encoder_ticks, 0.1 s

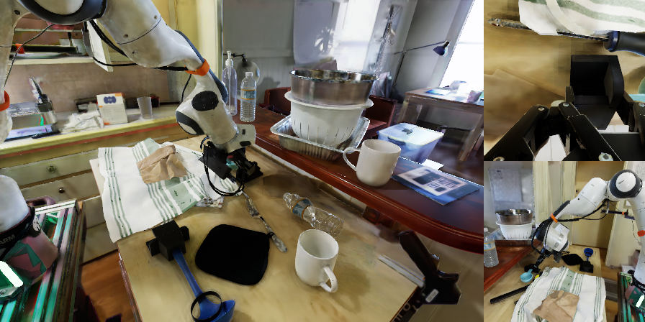R joints -8 27 21 -122 72 181 -78, 644 80 50, 49 23 -84, -25 96 12, 46. Camera 291 -580 483, 40 79 -47, 90 -44 3
1956,2353,2289,656,2873,4105,1164,46

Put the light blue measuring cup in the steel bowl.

2017,2248,2211,584,2765,4044,1305,6
